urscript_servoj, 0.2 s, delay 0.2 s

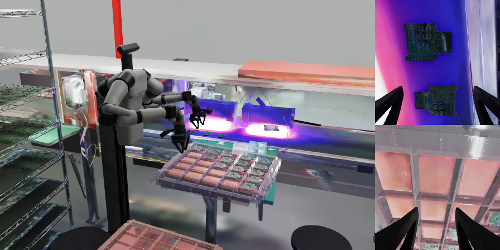R joints -27 64 -37 -135 -47 -40 -83, 360 -138 132, 18 -4 -98, 2 100 -4, 42. L joints 41 47 49 -142 -17 82 -79, 262 442 51, 26 -4 -96, -15 -99 0, 80. Camera 909 -1596 833, -32 88 -34, 94 34 0
servoj([-0.4659, 1.1143, -0.6402, -2.3523, -0.8193, -0.7005, -1.4442]) # right
rq_move(135) # right
servoj([0.7236, 0.8270, 0.8619, -2.4827, -0.2934, 1.4259, -1.3702]) # left
rq_move(27) # left

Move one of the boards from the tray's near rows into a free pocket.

servoj([-0.4484, 0.7102, -0.7311, -2.2028, -1.3192, -0.6336, -1.4068]) # right
rq_move(132) # right
servoj([0.7234, 0.8273, 0.8616, -2.4827, -0.2934, 1.4266, -1.3715]) # left
rq_move(25) # left
